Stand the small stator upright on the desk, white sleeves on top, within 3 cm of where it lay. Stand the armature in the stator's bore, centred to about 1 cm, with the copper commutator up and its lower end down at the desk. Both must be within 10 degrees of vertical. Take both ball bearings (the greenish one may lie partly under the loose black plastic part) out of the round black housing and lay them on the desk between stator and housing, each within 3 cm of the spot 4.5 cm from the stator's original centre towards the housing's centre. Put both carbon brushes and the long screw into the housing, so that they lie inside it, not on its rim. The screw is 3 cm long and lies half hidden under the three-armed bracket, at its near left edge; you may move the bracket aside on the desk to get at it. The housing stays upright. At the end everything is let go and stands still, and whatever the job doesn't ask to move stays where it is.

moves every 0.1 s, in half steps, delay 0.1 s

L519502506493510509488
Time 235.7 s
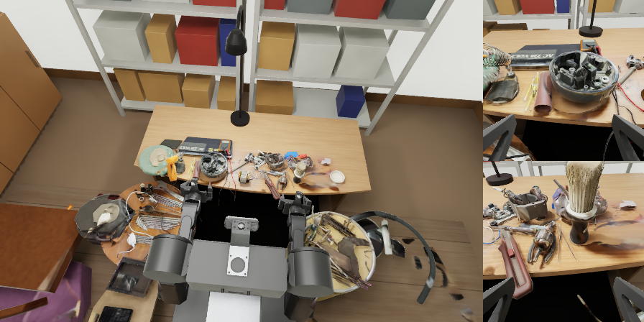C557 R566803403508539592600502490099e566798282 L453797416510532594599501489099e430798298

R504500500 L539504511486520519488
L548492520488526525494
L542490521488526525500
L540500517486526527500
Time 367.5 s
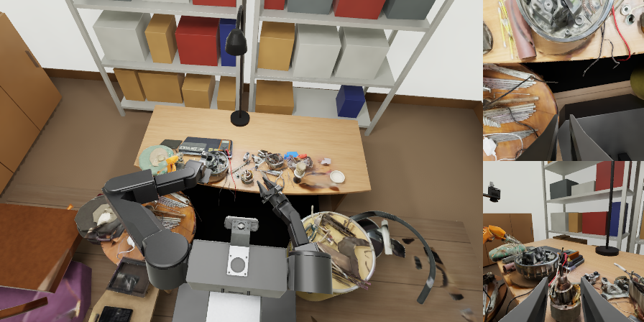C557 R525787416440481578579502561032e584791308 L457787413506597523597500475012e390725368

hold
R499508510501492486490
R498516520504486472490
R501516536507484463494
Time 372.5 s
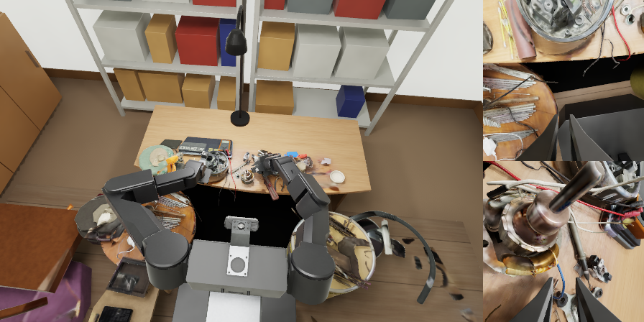C557 R518812448435571529472443577022e577746371 L457787413506597523597500475012e390725368

hold
R500500500500500500495
R500500500500500500495
R500500500500500500494
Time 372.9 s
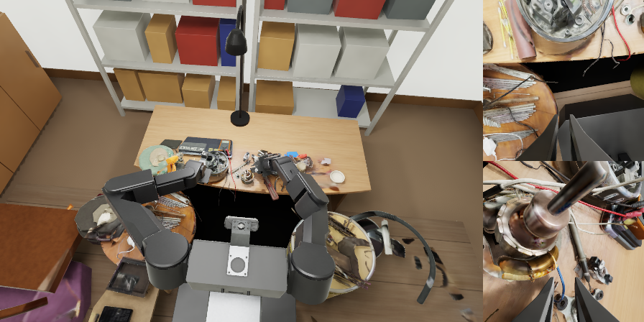C557 R517812448436571529472443577019e577746371 L457787413506597523597500475012e390725368

R500500500500500500494
R500500500500500500494
R500500500500500500495
R500500500500500500495
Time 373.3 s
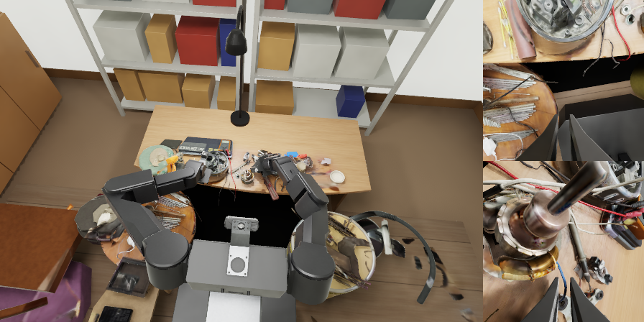C557 R517812448436571529472443577010e577746371 L457787413506597523597500475012e390725368

R500500500500500500495
hold
hold
hold
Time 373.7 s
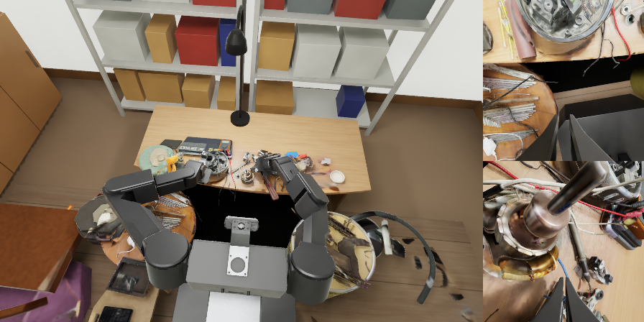C557 R517812448436571529472443577002e577746371 L457787413506597523597500475012e390725368

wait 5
R506498498
R510494495
R510494497500500500520
R510496499500500500520
R512498501500502500512
R512498501
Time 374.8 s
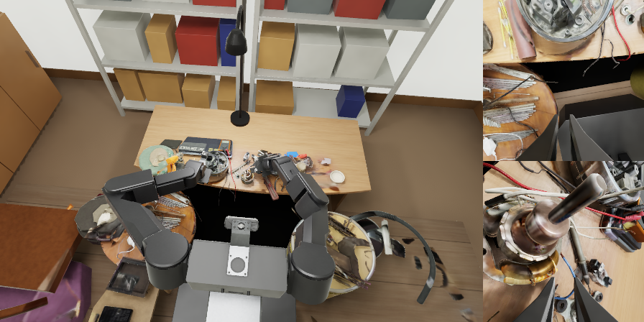C557 R517812447435571528472443577019e577746371 L457787413506597523597500475012e390725368

R512498501
R512498501
R508500501
R500504502
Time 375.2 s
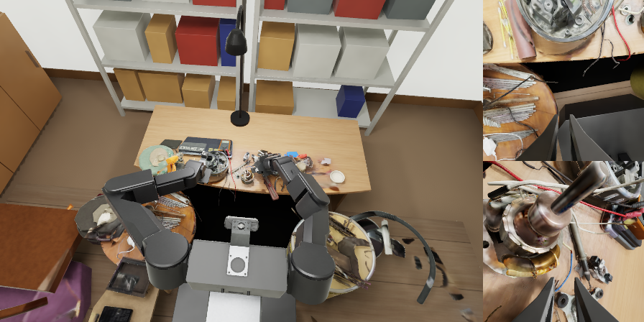C557 R518812447436571529472443577020e577746371 L457787413506597523597500475012e390725368

R492508503
R490514505
R492514503
R484514501
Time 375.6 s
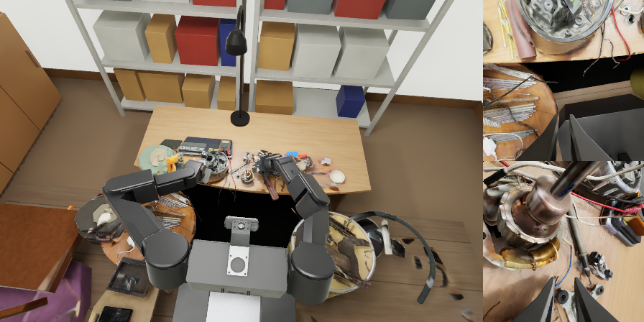C557 R519813448436570530473443577020e577746371 L457787413506597523597500475012e390725368

R482512503
R486510503
R490506501
R492502503
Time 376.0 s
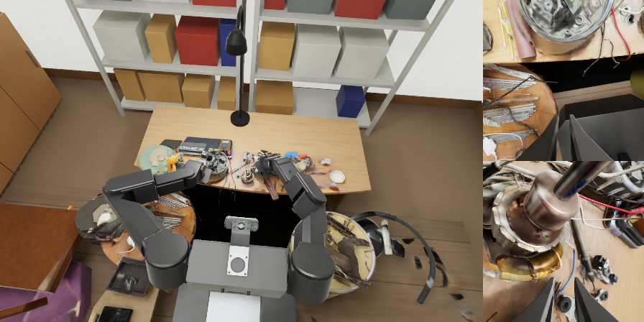C557 R518815448435571529473443578020e575746371 L457787413506597523597500475012e390725368

R492500503
R492500501
R490500501
R490500501
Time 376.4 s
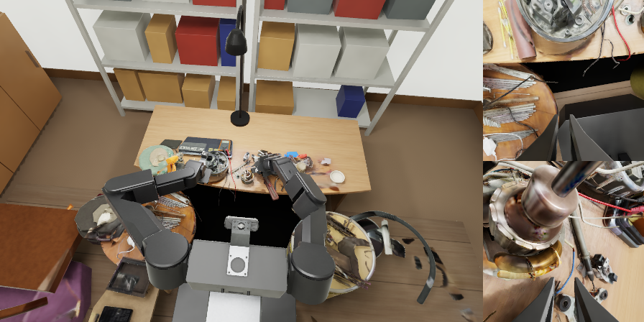C557 R518815449436571529473443578020e574746372 L457787413506597523597500475012e390725368

R494500500
hold
hold
hold
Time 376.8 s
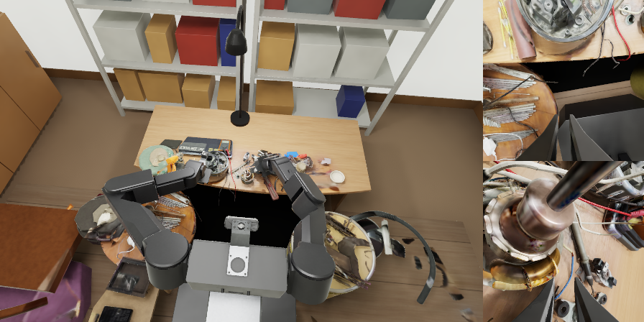C557 R517815449436571529472443577020e574746372 L457787413506597523597500475012e390725368

R512490497
R522478494
R531460487
R545450482
R548438476
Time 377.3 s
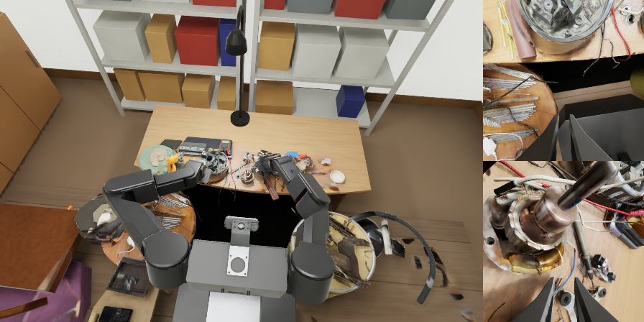C557 R520811446437572528471444578020e579745370 L457787413506597523597500475012e390725368

R544434468
R532440471502498504500
R526452476
R511472485
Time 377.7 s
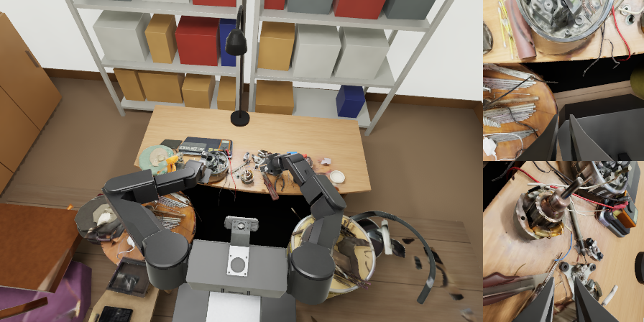C557 R529801442437573529471444578020e592743365 L457787413506597523597500475012e390725368

R503486492
R501496494
R502498496
R504498496
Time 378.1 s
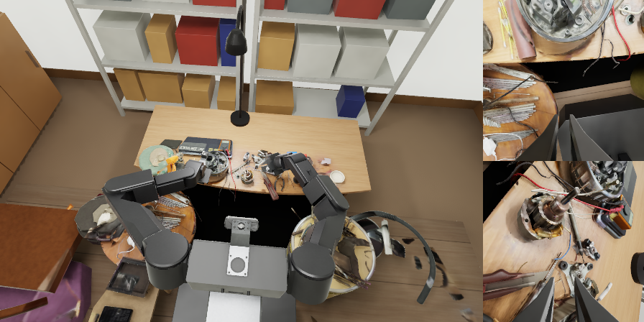C557 R529798441437572529470443577020e594743364 L457787413506597523597500475012e390725368

R504498496
R506498498
R504502498
R502504496
